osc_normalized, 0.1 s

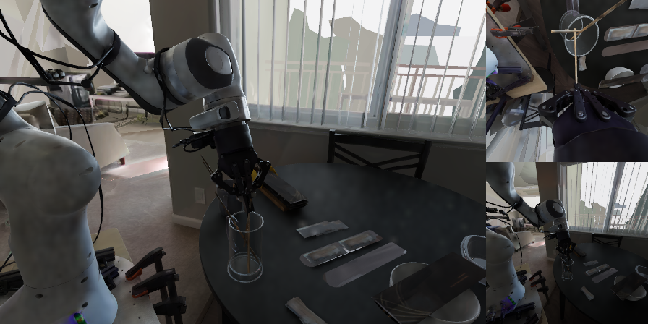R 340 -98 250, -1 -43 -90, 95 -28 12, 4. Camera 52 -504 562, 51 76 -39, 83 -56 1

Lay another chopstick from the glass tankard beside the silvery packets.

[-0.032, -0.056, 0.131, 0.000, 0.000, 0.000, 1.00]
